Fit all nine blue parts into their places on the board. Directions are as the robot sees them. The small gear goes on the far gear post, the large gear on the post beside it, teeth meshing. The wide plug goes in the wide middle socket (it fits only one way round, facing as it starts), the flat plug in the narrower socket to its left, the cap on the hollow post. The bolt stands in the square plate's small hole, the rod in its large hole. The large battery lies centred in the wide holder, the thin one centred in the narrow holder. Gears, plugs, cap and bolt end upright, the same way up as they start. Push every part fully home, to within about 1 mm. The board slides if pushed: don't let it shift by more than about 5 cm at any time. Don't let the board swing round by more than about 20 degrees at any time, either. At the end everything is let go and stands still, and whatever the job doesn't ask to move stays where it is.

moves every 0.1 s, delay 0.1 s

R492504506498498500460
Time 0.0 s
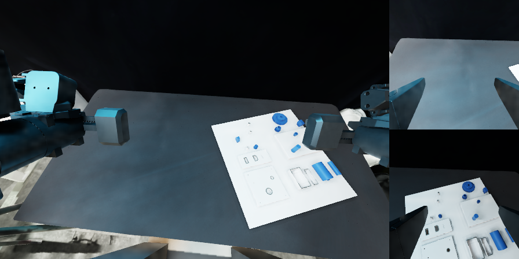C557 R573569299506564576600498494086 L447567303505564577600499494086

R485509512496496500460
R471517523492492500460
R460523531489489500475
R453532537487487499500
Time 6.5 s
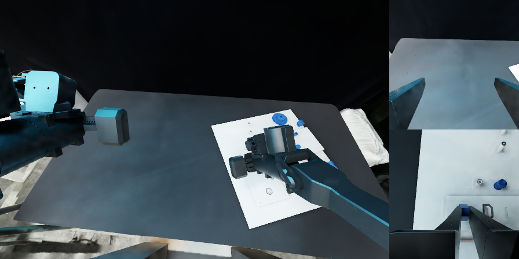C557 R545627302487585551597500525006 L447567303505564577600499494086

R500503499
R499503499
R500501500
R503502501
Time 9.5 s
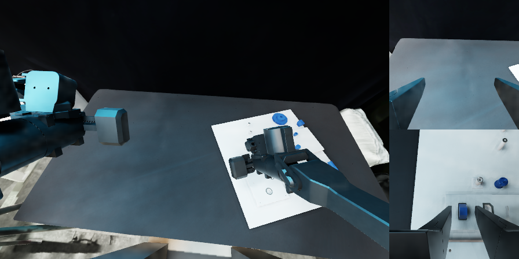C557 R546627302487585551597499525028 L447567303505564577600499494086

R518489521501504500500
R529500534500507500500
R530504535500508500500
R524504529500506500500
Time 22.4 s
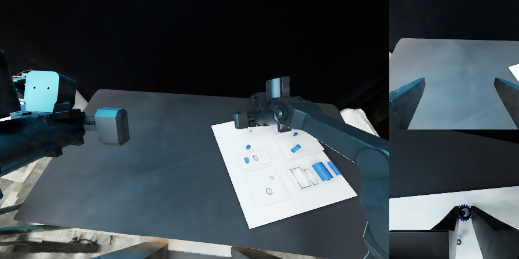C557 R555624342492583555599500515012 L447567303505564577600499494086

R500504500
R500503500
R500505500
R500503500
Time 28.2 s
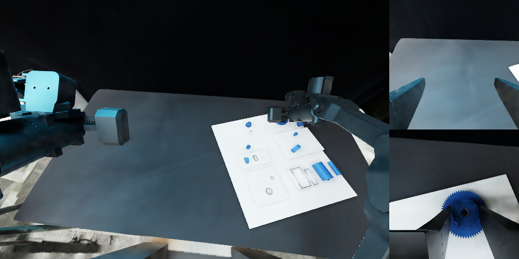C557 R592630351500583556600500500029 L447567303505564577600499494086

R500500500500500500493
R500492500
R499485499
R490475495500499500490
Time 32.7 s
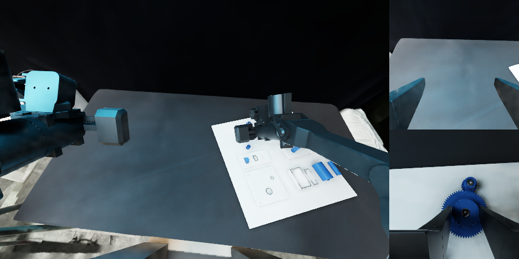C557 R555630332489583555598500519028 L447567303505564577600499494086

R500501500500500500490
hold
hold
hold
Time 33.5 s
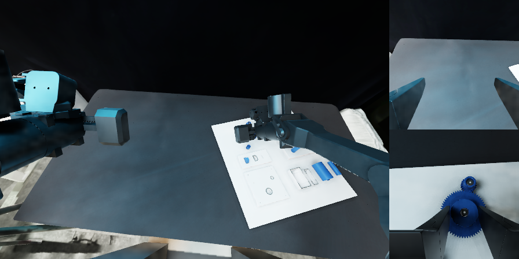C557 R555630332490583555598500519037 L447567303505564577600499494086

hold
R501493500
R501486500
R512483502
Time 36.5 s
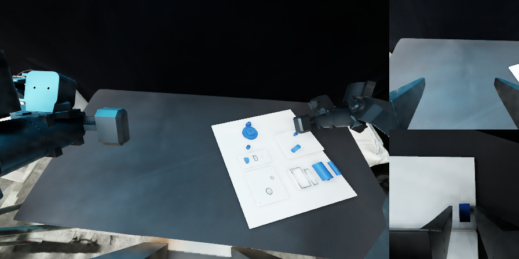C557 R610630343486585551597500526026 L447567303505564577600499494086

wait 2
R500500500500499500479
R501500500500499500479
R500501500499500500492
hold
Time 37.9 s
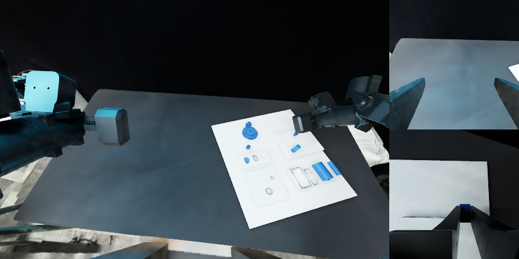C557 R601620337486585550596500527009 L447567303505564577600499494086

R453499467
R451501466500501501500
R450501465
R450502465
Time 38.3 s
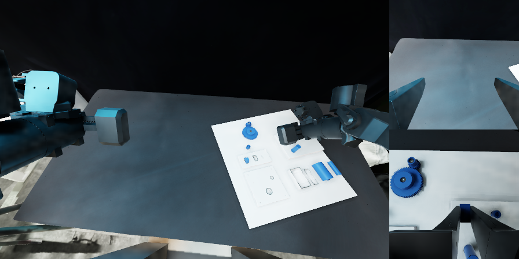C557 R582619323486585550596500526009 L447567303505564577600499494086

R452505467
R455509468500501501500
R461514473
R467517477
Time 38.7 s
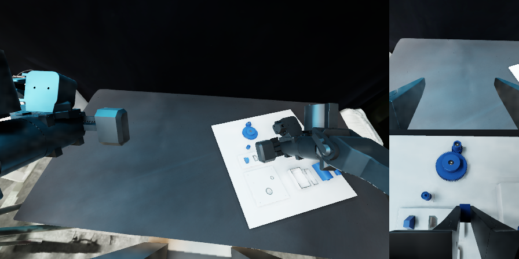C557 R563621310486585551597500526009 L447567303505564577600499494086

R478515484
R485512489
R493505496
R498502499
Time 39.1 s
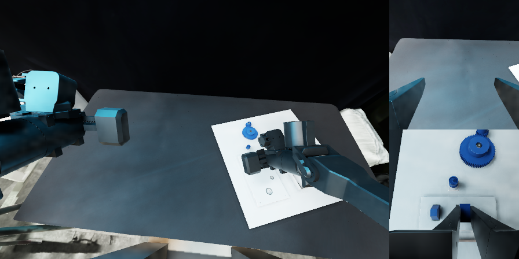C557 R555626304486585551597500526009 L447567303505564577600499494086

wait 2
R501501500
R502503500500502500500
R501504500
R501505500
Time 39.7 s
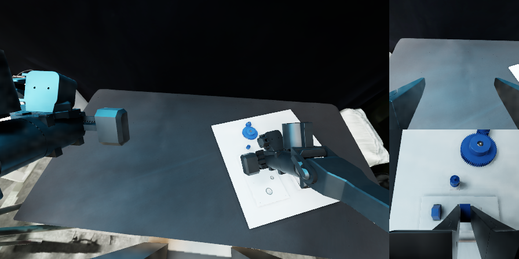C557 R555627304487585551597500524009 L447567303505564577600499494086

R500503500
R500503500
R500504500
R500506499
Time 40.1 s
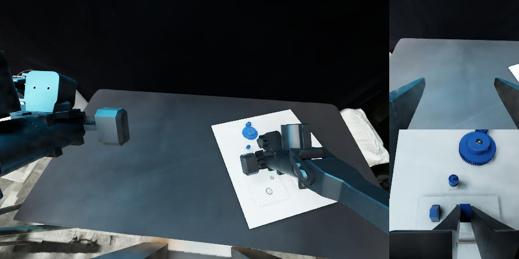C557 R555628305488584552597500523009 L447567303505564577600499494086

R500506499
R500507498
R500509497
R500509497
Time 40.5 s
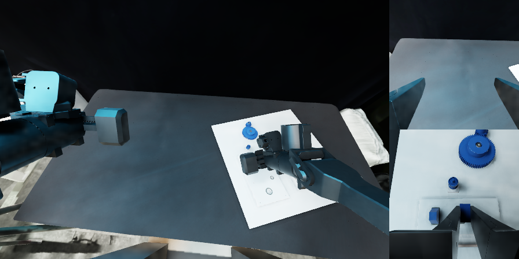C557 R555628305488583554597499523009 L447567303505564577600499494086

R501508497
R501507496
R500507496
R500507496
R500507496
R500507496
R500507496
R501508496
R501507496
R500507496
R500507496
R500507496
R501507496
R500501496
R500495496
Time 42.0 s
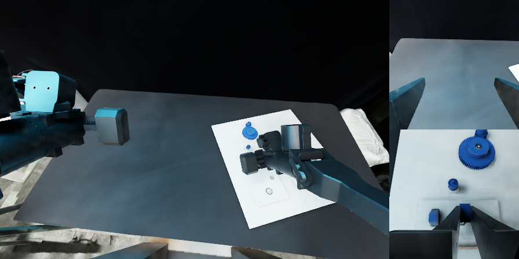C557 R555628306487583554597499523009 L447567303505564577600499494086

R500493498
R501495499
R500497501
hold
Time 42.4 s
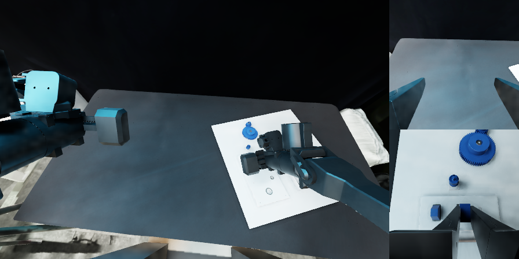C557 R555627304488585551597500523009 L447567303505564577600499494086

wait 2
R499500500500498500500
R500501500500497500500
R500502500
R500503498
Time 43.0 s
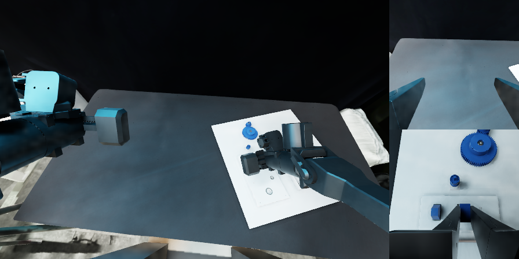C557 R555627304487585551597500526009 L447567303505564577600499494086

R500503498
R498502499
R500501501
R502502501
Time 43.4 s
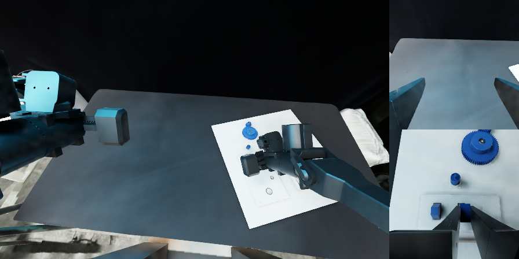C557 R554628304486585551597500526009 L447567303505564577600499494086

R500501501
R497501499
R500501500
R502501501
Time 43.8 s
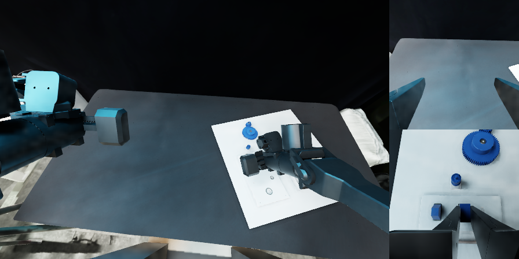C557 R554628304486585551596500526009 L447567303505564577600499494086

R501502501
R499503500
R499503499
hold
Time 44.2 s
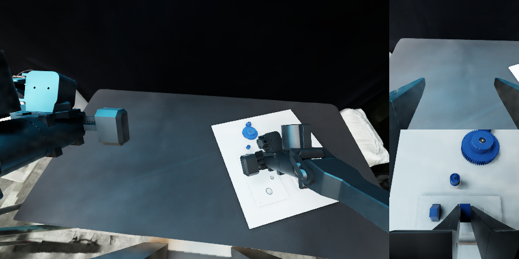C557 R555629304486585551597500526009 L447567303505564577600499494086

hold
hold
R500502499
R500504499
R500505500
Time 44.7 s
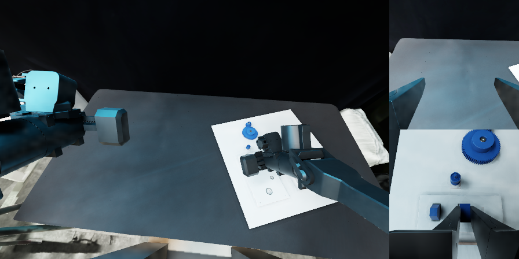C557 R554629304486585551597500526009 L447567303505564577600499494086

R500505500
R500504499
R500502499
hold
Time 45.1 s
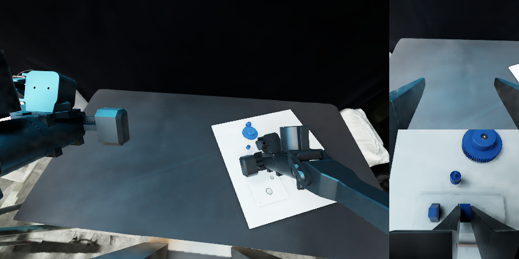C557 R554630304486585551597500526009 L447567303505564577600499494086

hold
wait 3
R500500500500500500519
R500499500500500500519
R500499500500500500512
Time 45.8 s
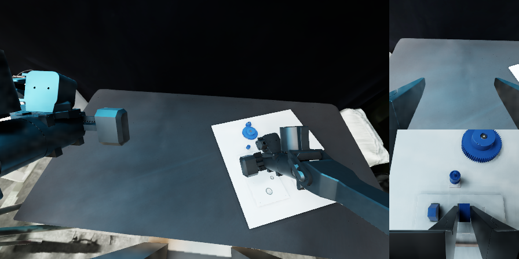C557 R555631304486585551597500526023 L447567303505564577600499494086

R500498501
R500492501
R500486501
R508479506500502500500
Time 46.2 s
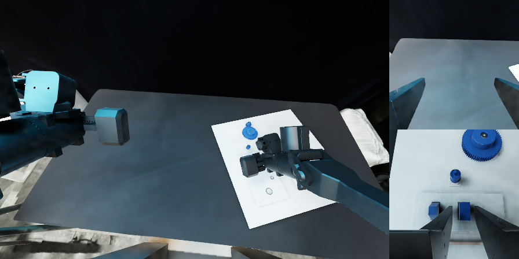C557 R555629304486585551597500526026 L447567303505564577600499494086

R517477510500503500500
R531484516499506500500
R538492521499508500500
R546497526498510500500
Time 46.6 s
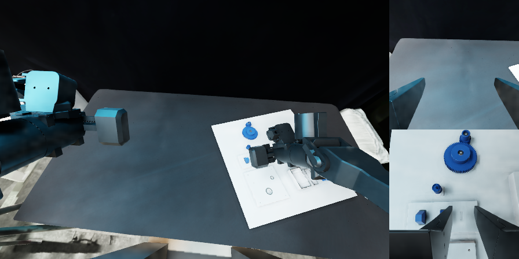C557 R563623309490586550598500520026 L447567303505564577600499494086

R550498528498510499500
R552497529498510499500
R552498528498511500500
R546499526499510500500
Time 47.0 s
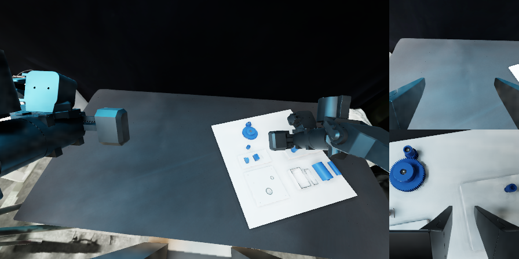C557 R583623319497588548600500506026 L447567303505564577600499494086

R541500523499508500500
R530501517499506500500
R521500512499504500500
R510500506
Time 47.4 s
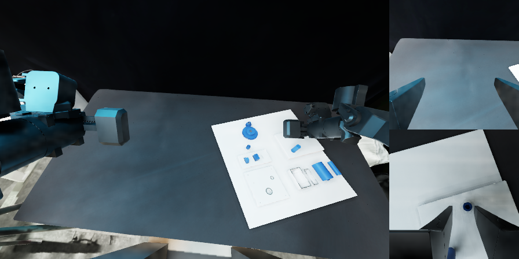C557 R597624327502589546600500495026 L447567303505564577600499494086

R503499502
hold
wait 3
R501502500
R501504500
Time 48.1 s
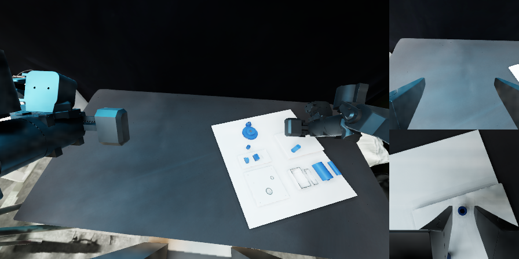C557 R599624328502589546600500495026 L447567303505564577600499494086

R500509500
R500512500
R500511500
R500509500
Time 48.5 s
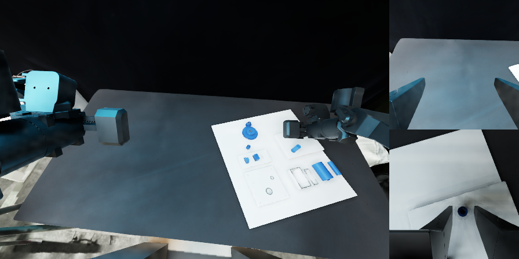C557 R599627328502589546600500494026 L447567303505564577600499494086

R500504500
hold
hold
hold
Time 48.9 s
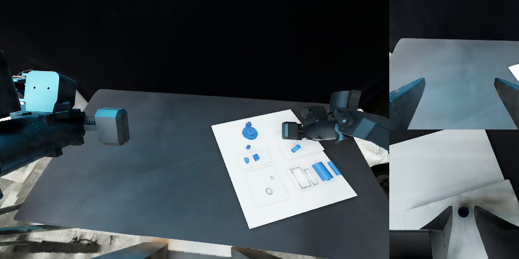C557 R599629328502589546600500494026 L447567303505564577600499494086

R500500500501500499480
R499500501501500499480
R500501500500500500492
hold
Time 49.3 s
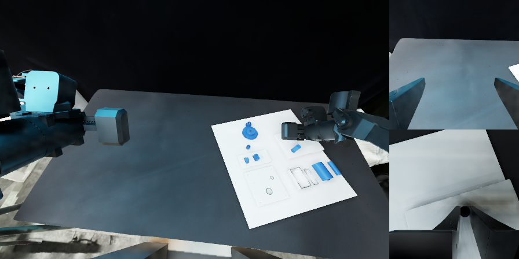C557 R599629328503589546600500495009 L447567303505564577600499494086

hold
hold
R500491500
R500483500
R499471498
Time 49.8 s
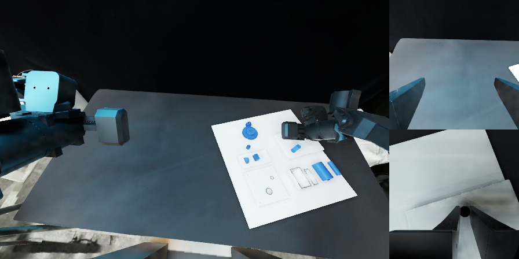C557 R599627328502589546600500495009 L447567303505564577600499494086

R497463497
R490465488500499500500
R482471479500498500500
R474487468499496500500
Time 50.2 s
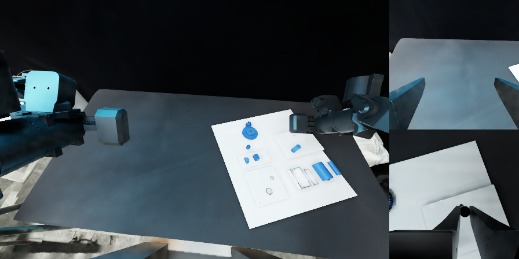C557 R597614325503588547600500495009 L447567303505564577600499494086

R469497462499495500500
R464506456499495500500
R462508453500495500500
R463515452500495501500
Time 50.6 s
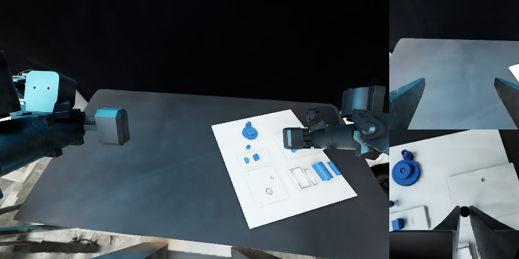C557 R584612310500589546600499502009 L447567303505564577600499494086

R463522454499494501500
R466526459499495500500
R470527463500496500500
R479522474
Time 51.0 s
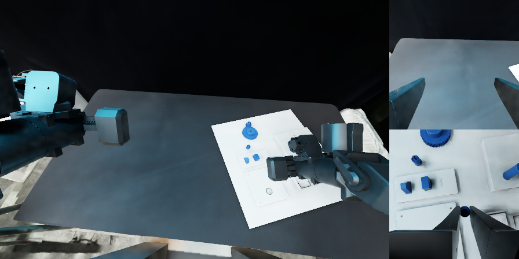C557 R570620292496589546600500509009 L447567303505564577600499494086

R486516482500498500500
R493507492
R498502497
hold
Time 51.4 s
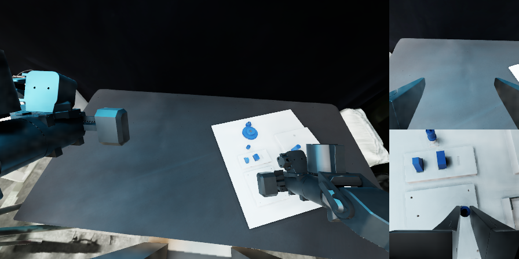C557 R565626286495589546599499512009 L447567303505564577600499494086

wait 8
R500502500
R500504500
R500504499
R499504498
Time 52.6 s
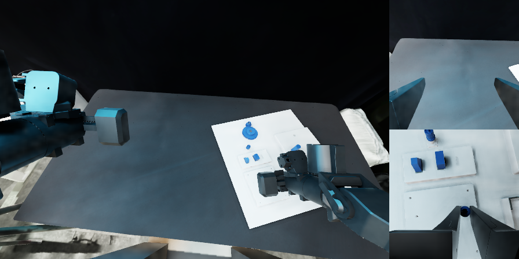C557 R565626286495589546599499511009 L447567303505564577600499494086

R499503499
R498502500
R500501501
R503501500
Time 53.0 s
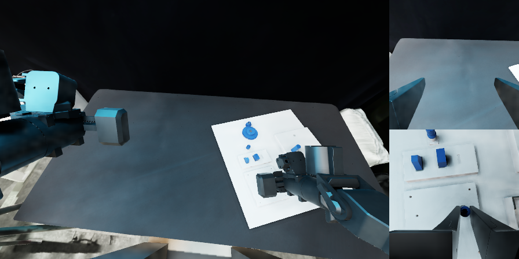C557 R565627286495589546599499512009 L447567303505564577600499494086

R500501500
R498501500
R499501500
R502502501
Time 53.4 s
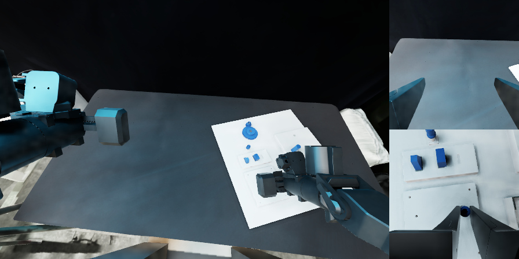C557 R565627286495588546599499512009 L447567303505564577600499494086

R502503500
R500504500
R499505499
R500505499
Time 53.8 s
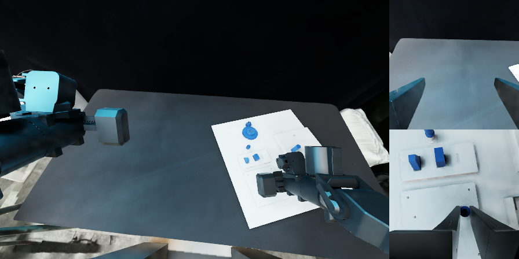C557 R565628286495588546599500512009 L447567303505564577600499494086

R500505500
R500505499
R499503499
hold
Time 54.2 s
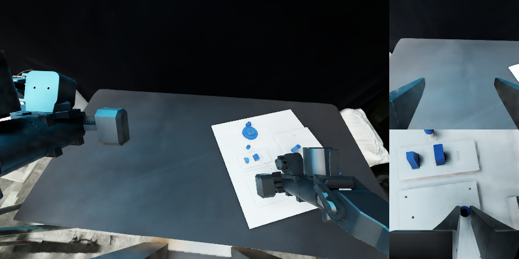C557 R565629286495588546599499512009 L447567303505564577600499494086

hold
hold
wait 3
R500500500499500500522
R500499500499500500522
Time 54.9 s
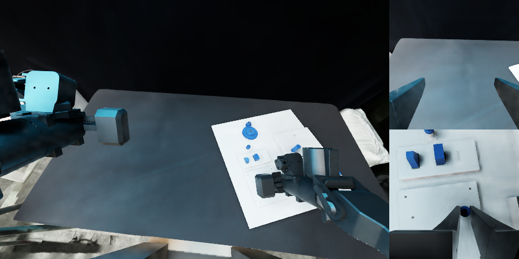C557 R565630286495588546599499512012 L447567303505564577600499494086

R500499500500500501514
R500498502
R501491501
R502482502
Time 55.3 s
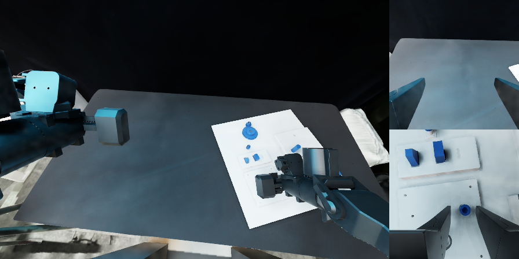C557 R565629285495589546599500512030 L447567303505564577600499494086

R511474511498502500500
R522471520496504499500
R534478532495506499500
R541489539493507500500
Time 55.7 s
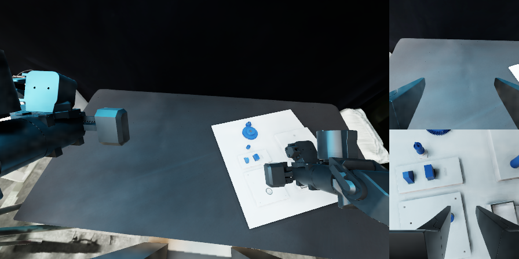C557 R571620291497591542600500507030 L447567303505564577600499494086

R544495541493507500500
R543497540493507500500
R532498531495505500500
R524499522496503500500
